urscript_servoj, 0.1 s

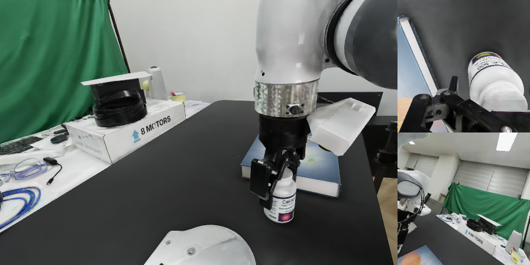R joints 11 20 3 -153 -6 174 33, 388 104 50, 0 0 -100, 25 97 0, 84. Camera 327 419 326, 54 -74 -40, -83 -54 -12
servoj([0.1867, 0.3439, 0.0490, -2.6760, -0.1030, 3.0308, 0.5810])
rq_move(1)

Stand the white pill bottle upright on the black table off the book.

servoj([0.1827, 0.3201, 0.0538, -2.6891, -0.1004, 3.0185, 0.5791])
rq_move(0)
